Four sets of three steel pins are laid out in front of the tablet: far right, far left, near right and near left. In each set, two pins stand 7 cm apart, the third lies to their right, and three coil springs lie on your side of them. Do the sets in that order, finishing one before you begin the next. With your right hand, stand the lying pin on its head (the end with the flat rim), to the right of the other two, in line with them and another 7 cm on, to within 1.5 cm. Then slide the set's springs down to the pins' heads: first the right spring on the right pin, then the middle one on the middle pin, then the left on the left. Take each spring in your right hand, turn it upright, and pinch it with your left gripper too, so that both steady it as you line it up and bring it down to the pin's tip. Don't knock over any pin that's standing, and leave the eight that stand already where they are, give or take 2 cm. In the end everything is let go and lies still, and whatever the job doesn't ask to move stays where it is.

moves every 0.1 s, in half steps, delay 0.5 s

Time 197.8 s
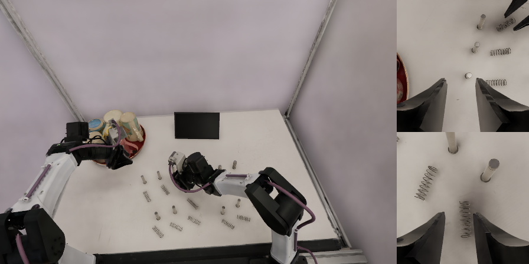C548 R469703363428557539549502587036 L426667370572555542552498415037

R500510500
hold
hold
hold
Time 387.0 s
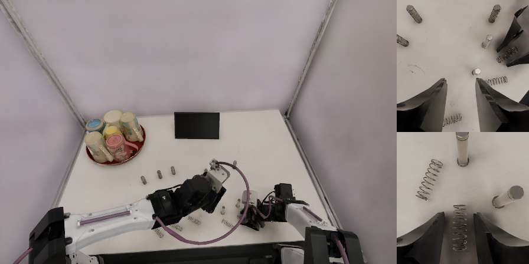C548 R531711326416551521526503597037 L507675335560556557569501427036

R503504499499500497479
R503502499499500497487
R501502498498500499488
R503502499498500499488
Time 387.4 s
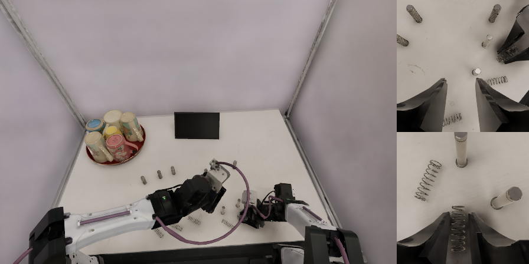C548 R531711327416550521526502597023 L507675335560556557569501427036

R501482485488508496490
R500462470480516494490
R498450470469526491490
R497446476463534490490
R499454484452540489490
R501458489447546488490
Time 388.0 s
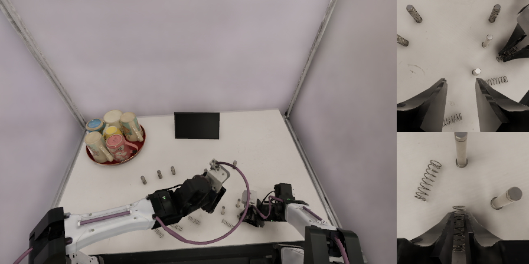C548 R531711326416550521526502597014 L507675335560556557569501427036

R504460497447548488490
R504460502448550487490
R503460506451550486490
R503460508454550485490
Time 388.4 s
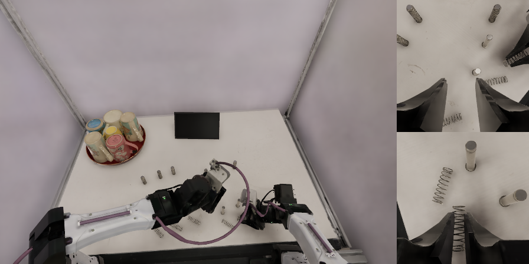C548 R530705322420555523534509594014 L507675335560556557569501427036

R503464511454550485490
R504464513455552486490
R503464515455552486490
R503464515458550485490
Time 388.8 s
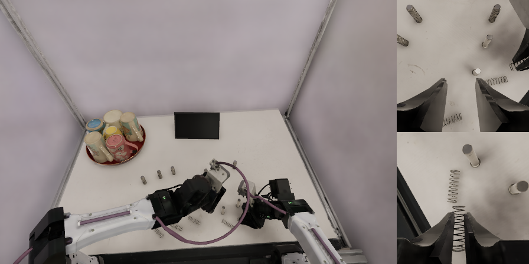C548 R529699321427565522550528582014 L507675335560556557569501427036

R502464514458548485490
R503466515458548485490
R503468515458548485490
R503468515461548484490
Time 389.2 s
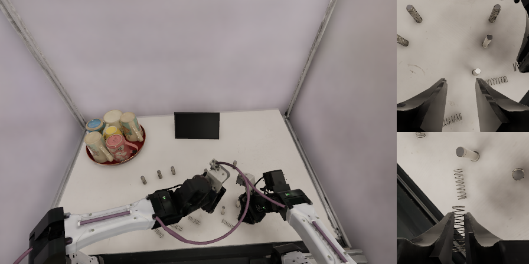C548 R529695321436575520567541562014 L507675335560556557569501427036

R502468514461546484490
R502468514461546484490
R503470515461546484490
R503474515459544483490
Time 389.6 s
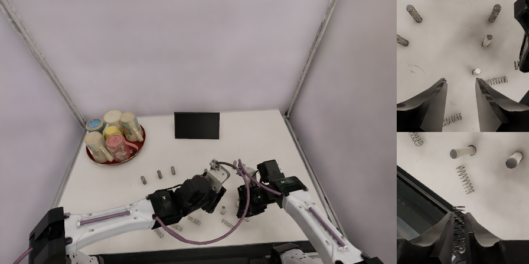C548 R528691322445582514580547538014 L507675335560556557569501427036

R503474515459544483490
R503476515459544483490
R506478514461544484490
R506478514461544484490
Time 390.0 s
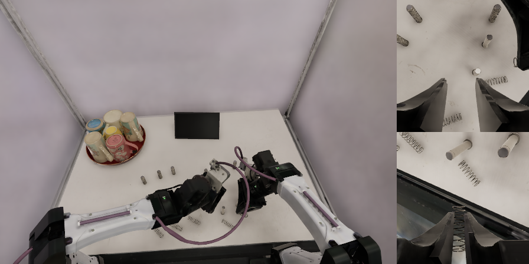C548 R528687324453588507588546511014 L507675335560556557569501427036

R508480515459544483490
R510482519459546483490
R512488520457546482490
R514492521457544482490
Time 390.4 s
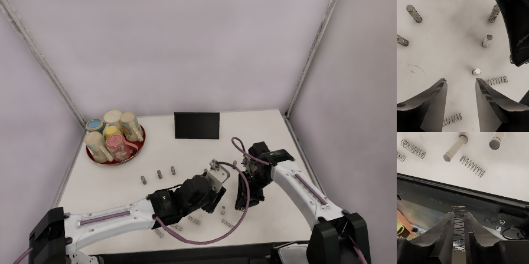C548 R527685326458591497590541489014 L507675335560556557569501427036

R515498523457544482490
R517502524457544482490
R521516529459542483490
R525528534461540484490
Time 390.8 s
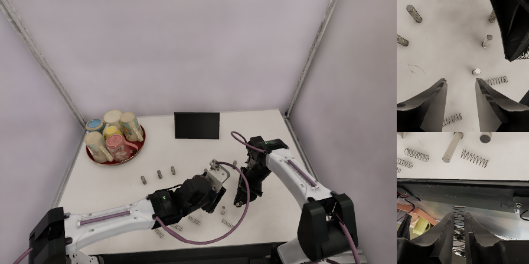C548 R527683329462591485587530462014 L507675335560556557569501427036

R531544536469532486490 L525494504
R533556537479524489490 L547488509
R526538527489514492490 L574486514
R518518521499508493490 L581494513
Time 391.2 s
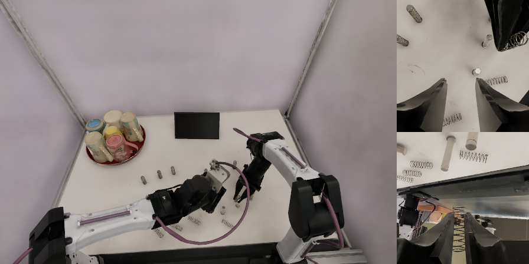C548 R528685333464589473579514441014 L507675335560556557569501427036

R511502513504504493490 L562502510
R509496509504502493490 L551510511496496503500
R509496509503502495490 L540514510496494503500
R510496507503502495490 L537514510497494501500
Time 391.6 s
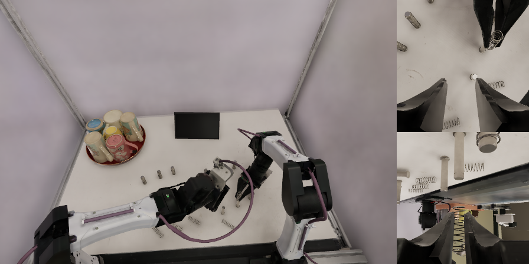C548 R531691337463585463571500429014 L510674336561555557568500427036

R509496509503502495490 L534514509497494501500
R506496505 L524514506
R504496505 L517512507
R503496499 L511514506
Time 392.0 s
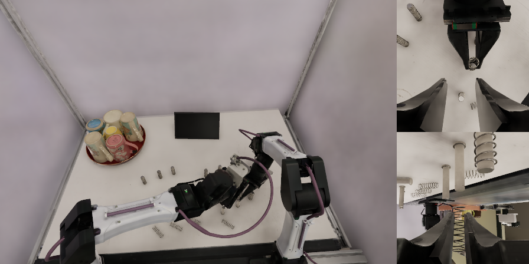C548 R532694338463585462569498428014 L523673338562555556567501426036

R501496498 L511516506
R501496498 L512518506
R499496497 L514516507
R499496497 L514512507
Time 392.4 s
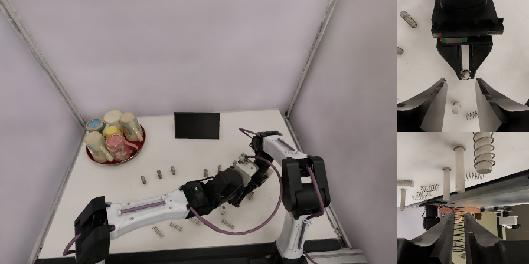C548 R533694340465586464569497427014 L529675340561556556567501426036

R499496497 L511504506500496496500
R499496497 L511496506501496494500
R499496497 L509492505501496494500
L509492505501496494500
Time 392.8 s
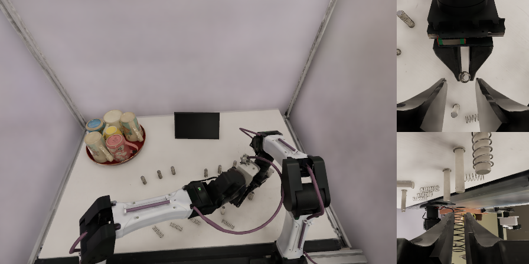C548 R533694340465587464568497427014 L530677340560557556567502426036

L509492505501496494500
L507494504501496494500
L507496504501496494500
L505498503
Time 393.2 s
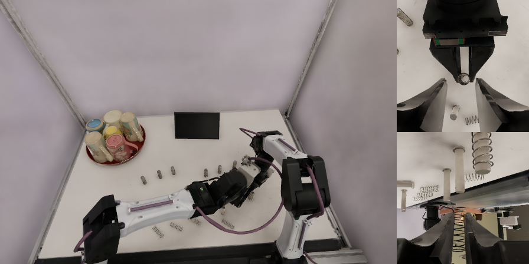C548 R533694340465587464568497427014 L531679341559558556567502426036

hold
hold
L498504499
L496506498
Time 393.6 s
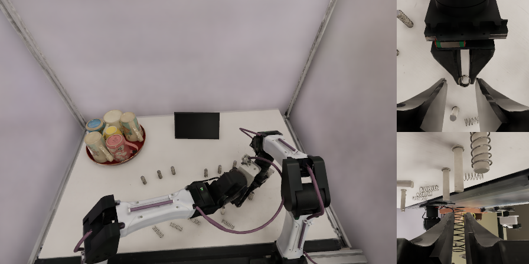C548 R533694339465586463568497427014 L531678341560557556568502427036

L496506498
L496506498
L496506498
L496506498
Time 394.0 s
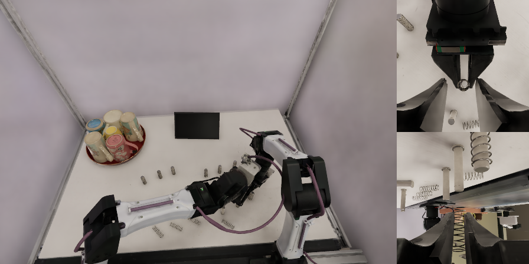C548 R533694339465586464568497427014 L532678342560555558569500427036

L496506498
L496506498
L496506498
L496506498
L496506498
L496506498
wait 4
R500502500 L501510498
R501504498 L503522495
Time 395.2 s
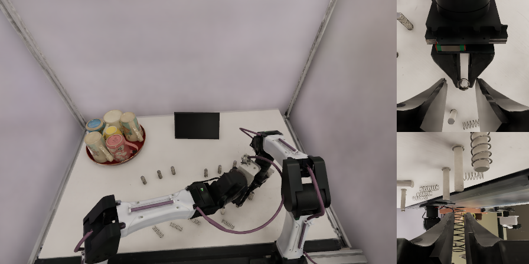C548 R533694339465586464568497427014 L532678341560556557569500427036

R501504498 L503522495
R501504498 L504518497502500496500
R501504498 L505514503503500495500
R501504498 L506510505504498493500
R501504498 L506502505503498495500
R501504498 L508494506504498493495
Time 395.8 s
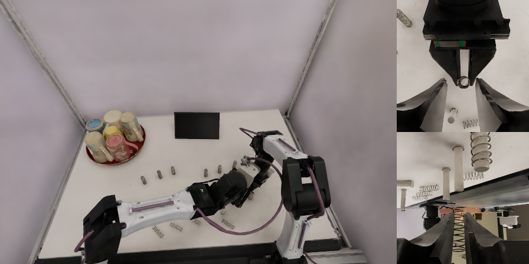C548 R533694339465586464568497427014 L531681341560557557569501427036

R501504498 L508494506503498495495
R501504498 L506496505502498496491
R501504498 L504496505501500498494
L503496504501500498491
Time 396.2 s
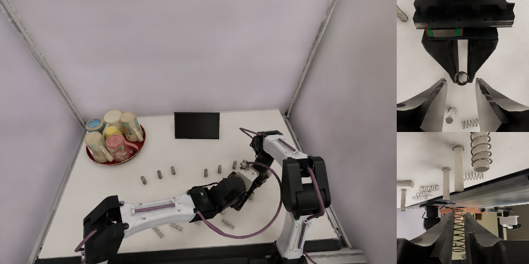C548 R533694339465586464568497427014 L531684340560557557568501427036

L504496502501500498494
L504496502501500498488
L502498501500500500491
L502500501500500500494
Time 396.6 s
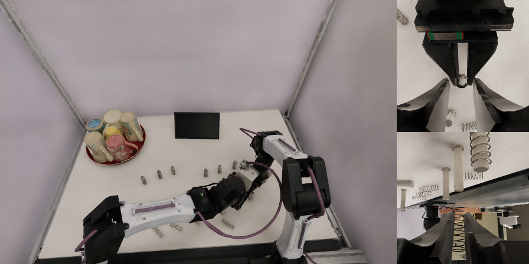C548 R533694339465586464568497427014 L531684340561555557568500427031

hold
hold
hold
R500506500 L500504500
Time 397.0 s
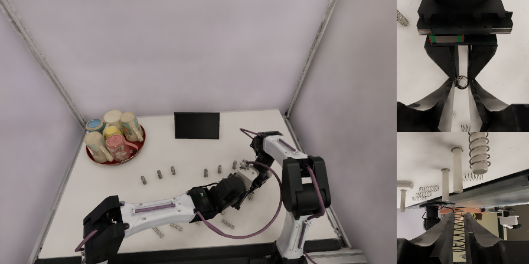C548 R533694339465586464568497427014 L532683340561554558569500427019

R500512500502500501490 L502510501501500498500
R500514500 L500514500
R500518500 L500516500
R500516500 L499516502500500496500
R500512500 L499512502
R500508500 L499508502
R498506499 L500504500
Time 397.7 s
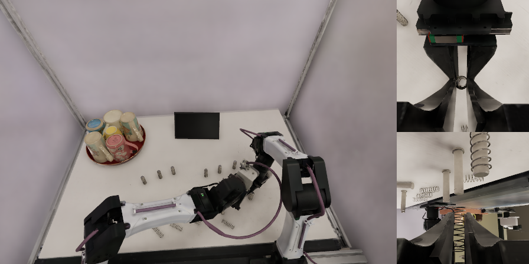C548 R533695339465587464568497427014 L532684340561555558569500427015

R498504499 L499504502
R498504499
hold
hold
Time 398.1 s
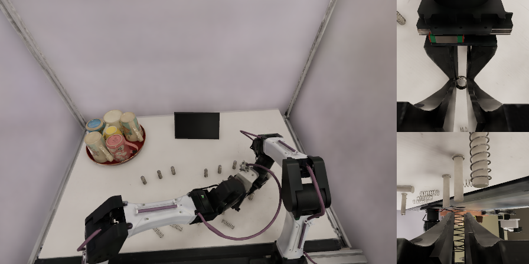C548 R533697339465587465568498427014 L532686340561554558569500427015

hold
hold
hold
hold
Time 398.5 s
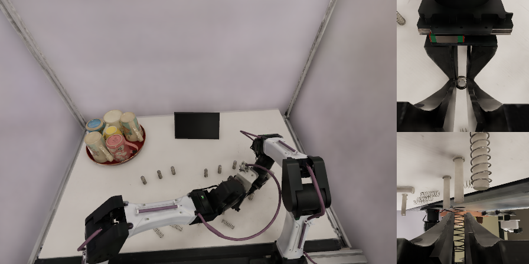C548 R533697340465587466568499427014 L532686340562553558569500427015

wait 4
L499500497
R498500499 L497500496
R498502499 L496500498
L498502499
hold
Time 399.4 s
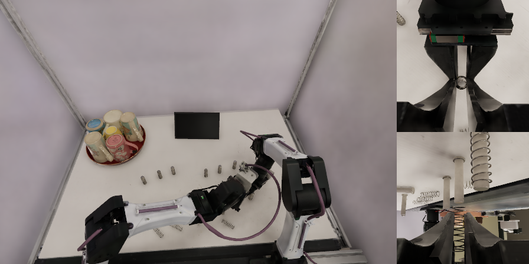C548 R533698340465587466568499427014 L532686340562553558569500427015

hold
hold
hold
L496500498
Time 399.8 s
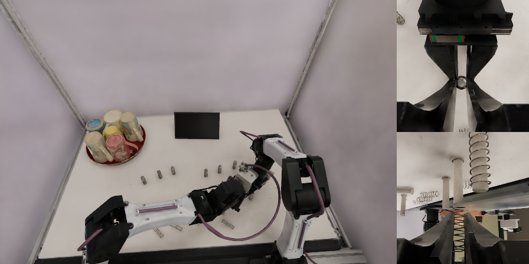C548 R533698339465587465568498427014 L532687340562553558569499427015

R497500501
R497502501 L496502498
R497504501 L496504498
R499506502 L496506498
R498508504 L496508500
R498508504 L496508500
R498510504 L497510501
R500510504 L496506503
R502508505504498497490 L498504504500498500500
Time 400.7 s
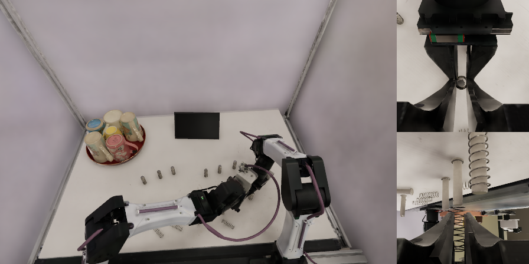C548 R533698339465587465568498427014 L532687340562553558569499427015

R502508505 L498502504
R502506505 L498502504
R502506505 L498502504
R502506505 L498502504
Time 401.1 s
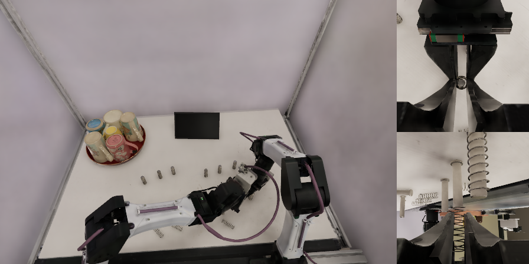C548 R533699339465586464568497427014 L532688340563553557568499427015

R502506505 L500502504
R503506504 L498500504
R504504505
R504504505
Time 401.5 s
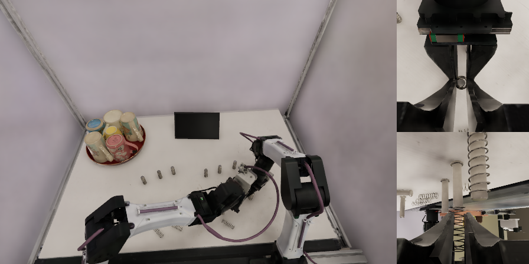C548 R533699339465586464568498427014 L532688340563553557568498427015

R504504502
R504504502
R504504502
R504504502
R504502502
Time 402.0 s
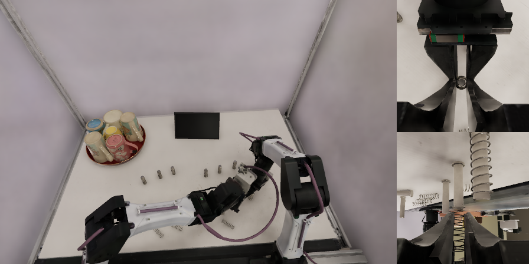C548 R533700339465587465568498427014 L532689340562553557568499427015

R503502504
R503502504
R503502504
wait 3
R499502497497500501490 L496510500500498504500
R497502492 L490520502499498506500
R497504492 L490522502498498508500
R497506492 L491526500498498508500
R499508493 L491526500498498508500
R499506493 L491528500498498508500
R499502493495500502533 L491528500498500508500
R499498493493500501533 L491528500498500508500
R499494493493500501530 L489534499497500510500
R499488493 L489538499497500510500
R504472497 L493542501497500510500
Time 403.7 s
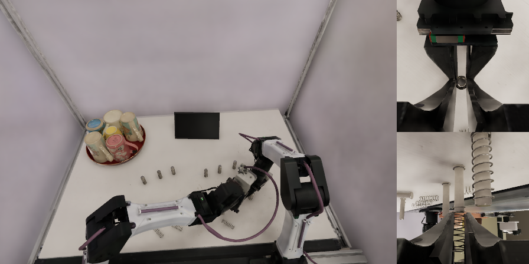C548 R533701339465587465569499427014 L532690340562554557569499427015

R506460501 L495542502498500508500
R515448510 L496540503
R522444514 L500534504501500503500
R534446518494502503500 L501530503
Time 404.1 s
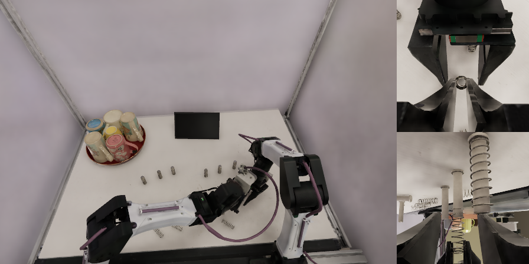C548 R533702339466587465569497428046 L532691340561554557569499427015

R537454515492500503500 L501530503
R528464503489498503500 L499528502499500502500
R515474492489496503500 L499528502
R504478484491496504500 L499524502
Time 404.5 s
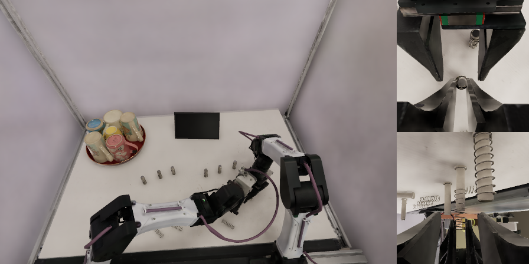C548 R534699342466588466569498427046 L531695340560557557569500427015

R501480485491498504500 L496524503500500504500
R500480487494498503500 L496520503
R499480488494498503500 L496518503
R500484491495498504500 L496514503
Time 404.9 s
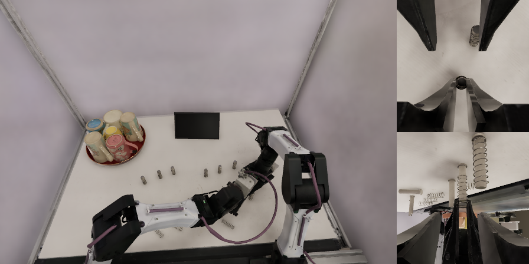C548 R539695346466588467567498426046 L531698340560557557569500427015

R501488494 L496514503
R500492496 L496512503501500503522
R498496499 L497510501501500503522
R497498501 L497506501501500503517
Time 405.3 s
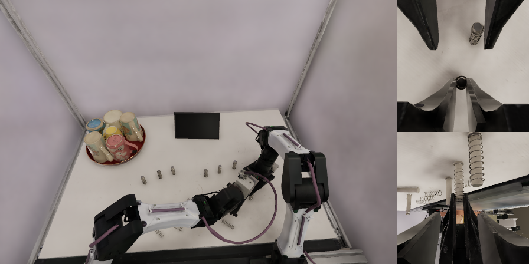C548 R539694345466587465568497427046 L531699340559558556569500427015

R496498503 L496502503
R496498503 L497486501
R496500503 L496472500
R498500504 L491454495
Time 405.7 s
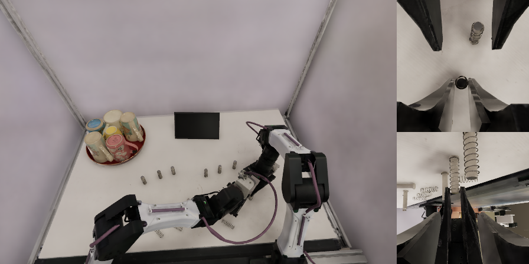C548 R540693344466586462569496428046 L531700340559558556569500427027

L487436491
R496490500512492502500 L481416484
R495480497524482501500 L480394478504500493500
R489478490535472502500 L469382477506510489500
R485478485544464502500 L457388478505518491500
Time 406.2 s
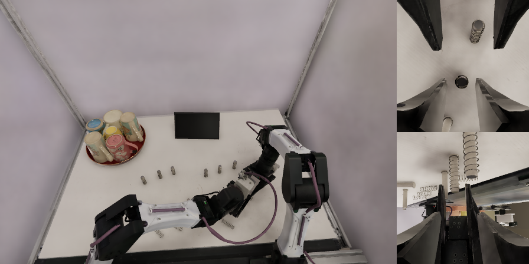C548 R539692344466586462569496428046 L531700340559558556569501427036

R482486477548460503500 L439414475503532495500
R482496477546458502500 L429436477500546500500
R487506482546458502492 L423454483502554501500
R487510486549458501492 L429458481502560501500
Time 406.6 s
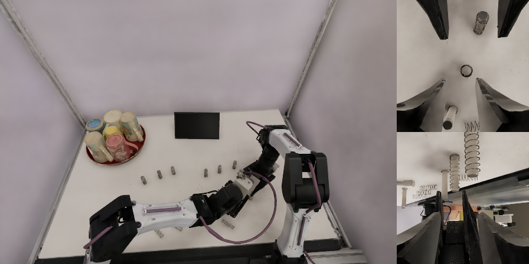C548 R539691344465587464571499429046 L527696339557560556569502428036

R488512489552458500494 L437458474503564499500
R488512489552458500500 L443460466504568497500
R488512494555458499500 L442462465502570496500
R488516498555458499500 L438466463502570496500
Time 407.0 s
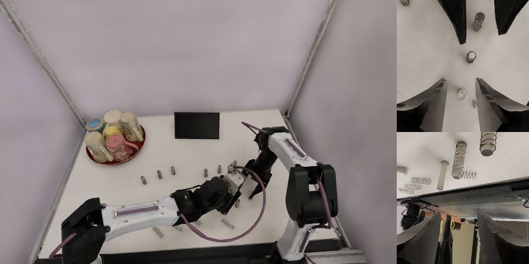C548 R536688340467591475581514444046 L519685337565558550561500421036

R488518501554460501500 L439470461502570496500
R487518502555460502500 L439472457502570496500
R487516504555460502500 L450478454502564496500
R484516505556460500500 L457480453500558496500
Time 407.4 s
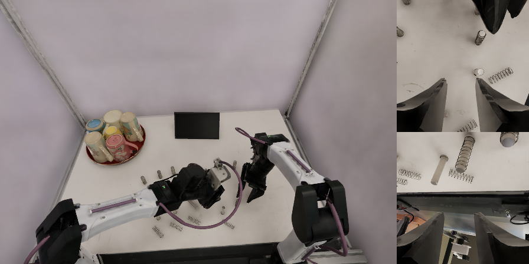C548 R533687335468594487590526464039 L508681339574558534543499410036

R482514509558460501500 L476478456500544496500
R483516511557462503500 L489472460501534494500
R482516513557462503500 L499468468502524492500
R481516515559462504500 L501466476504518493500
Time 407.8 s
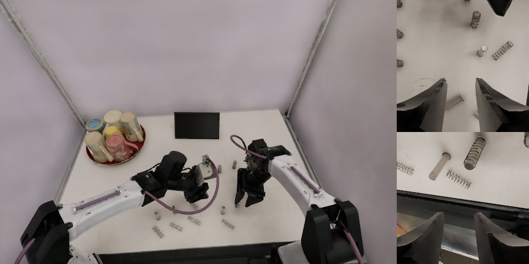C548 R531689332467594498593532484039 L500679340580557518523499403036

R478514516559462504500 L501464480504514493500
R477514518561462505500 L502464483504512493500
R476512519561464505500 L503464486504510493500
R474512520560464506500 L504470493504506493500
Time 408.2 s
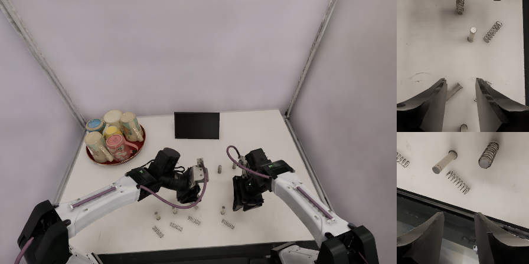C548 R528691327463592512593536512039 L494680337581559502505497400036

R472510519562466507500 L504482497502504496500
R471508521562466507500
R470508523563466508500 L500506500
R469508525562466510500 L499508502
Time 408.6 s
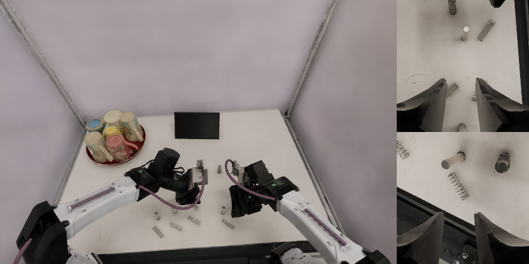C548 R526693324457587523587533537039 L494679335582558498500497400036

R469508525560470511500 L499510502
R469506525555474511500 L499510502
R470500527551478511500 L501508503
R474498529543486509500 L501508503
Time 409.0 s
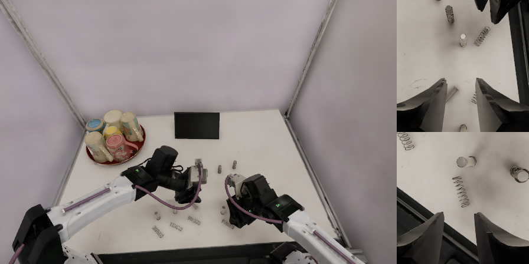C548 R524696321451581530579527556039 L495675334583555497497499400036

R477498531536490510500 L499508502
R480500530532494508500 L499508502
R481500528529494509500 L499508502
R482498527529496509500 L499508502
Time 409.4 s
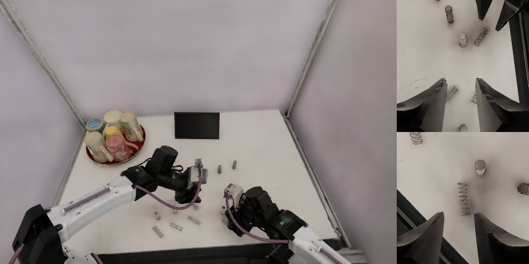C548 R521701319441572537565515574039 L495675334583555497497499400036

R483490527525498508500 L499508502
R485486528522500509500 L499506502
R486484527520502508500 L499504502
R487486525519502507500
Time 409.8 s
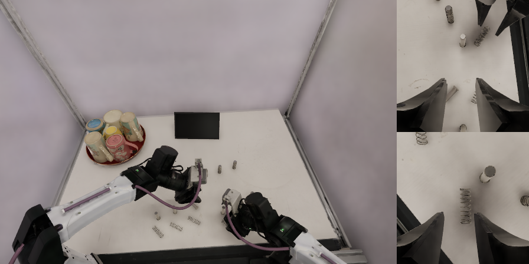C548 R519703319438568539559509580039 L495675334583555497497499400036

R488488523517502507500
R490488524516502508500
R489488521514502507500
R490484520512502506500
